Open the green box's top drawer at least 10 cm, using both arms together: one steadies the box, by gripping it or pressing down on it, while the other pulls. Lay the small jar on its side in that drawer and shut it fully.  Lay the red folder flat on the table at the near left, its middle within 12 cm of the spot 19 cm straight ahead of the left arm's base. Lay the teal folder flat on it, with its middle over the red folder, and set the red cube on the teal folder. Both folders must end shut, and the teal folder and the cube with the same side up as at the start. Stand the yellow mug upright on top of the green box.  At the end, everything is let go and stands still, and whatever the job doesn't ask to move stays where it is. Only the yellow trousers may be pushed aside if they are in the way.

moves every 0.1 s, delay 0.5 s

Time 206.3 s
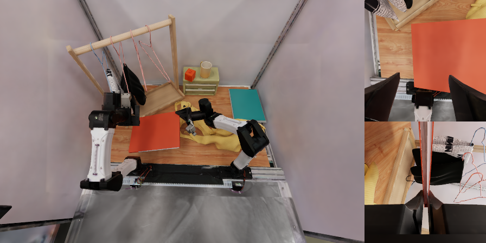C559 R483684376403523497477403498008 L426663352501580560600501497087

R460518494497498501493
R463516494497498501493
R460515494498498501493
R462514494
R463512494
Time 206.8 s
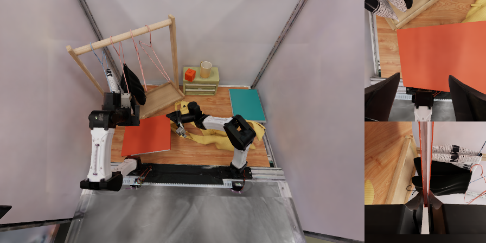C559 R468691375403523494477403497008 L426663352501580560600501497087

R474508494
R478507494
R481504494498499501493
R480503495498498502493
R481503493498498502493
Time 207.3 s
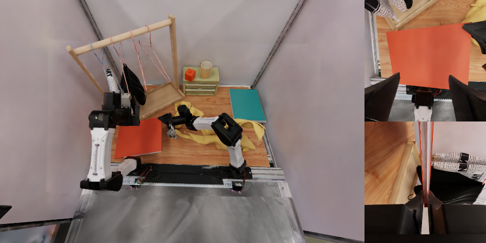C559 R454699375403524492476403497008 L426663352501580560600501497087

R484504492498498501493
R486503492498498501493
R487502492498498501493
R487501492498498501493
R487503492497498501493
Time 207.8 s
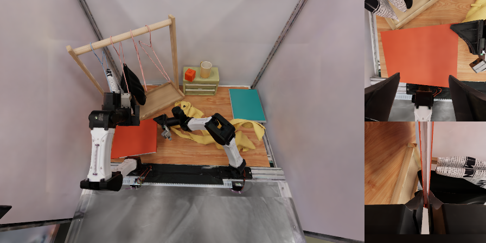C559 R446702376403524493476403497008 L426663352501580560600501497087

R489503492497498501493
R492502492497498501493
R495500492498498501493
R496498492498498501493
R496497492498498501493
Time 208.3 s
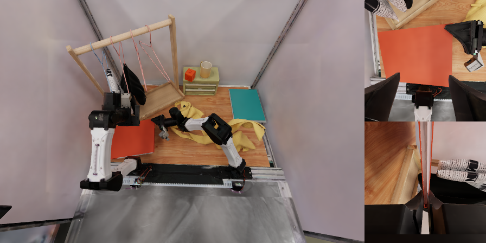C559 R442704376403524492476403497008 L426663352501580560600501497087

R496497492498498501493
R496497492
R497497494
R498497496
R499497499
R500497500
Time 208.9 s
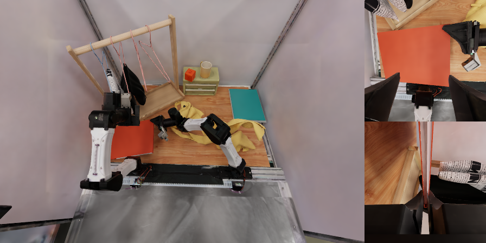C559 R441705375403524492476403498008 L426663352501580560600501497087

R500498500
hold
hold
hold
hold
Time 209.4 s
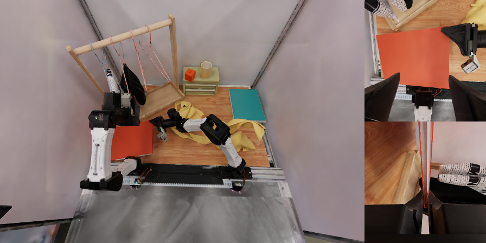C559 R440705374403524491476403499008 L426663352501580560600501497087

hold
hold
hold
hold
R499507500
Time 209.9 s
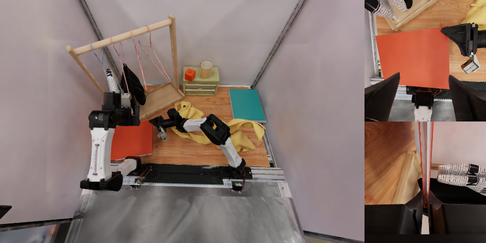C559 R440705373403523490477403499008 L426663352501580560600501497087

R499513501500501499493
R498520501500502498493
R498526502500502497493
R499528502500503495493
R499528502501503494493
R501526502503503491493
R502527502504502487493
R504532502503502483493
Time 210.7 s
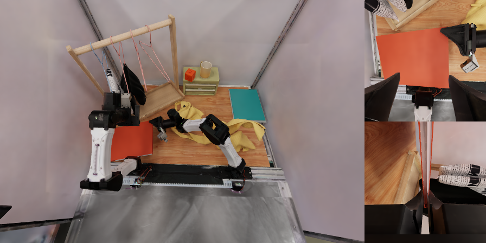C559 R440707374403523490477403499008 L426663352501580560600501497087

R508541502503503478493
R511550501501504474508
R514556500500504472500
R515557498499504474500
R517559496499504473514
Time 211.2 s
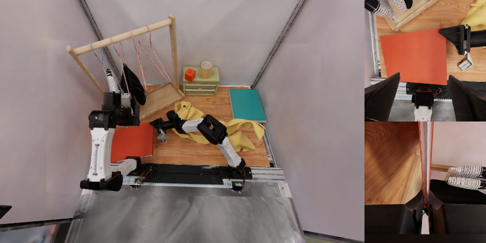C559 R439712374404526490474404499008 L426663352501580560600501497087

R518562495498504472507
R518563494498504472505
R517557494498504474507
R517552493498503475510
R517550492497503475507
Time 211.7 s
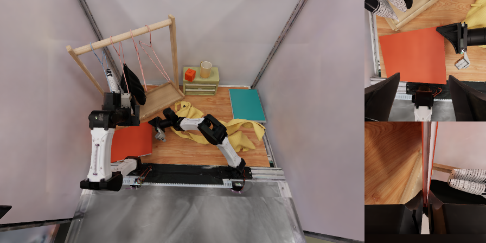C559 R437712376407537492464407495009 L426663352501580560600501497087

R517548492497502477500
R518545491497501480500
R518543490498500482500
R518541489498500484500
R517538490498500485500
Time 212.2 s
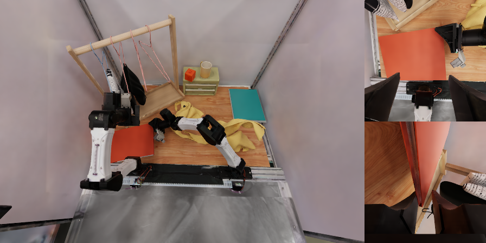C559 R437719377414550495450414497026 L426663352501580560600501497087

R516536491498500486500
R515534491498500487500
R514528492497500490500
R511519493497500493500
R508511495498500496500
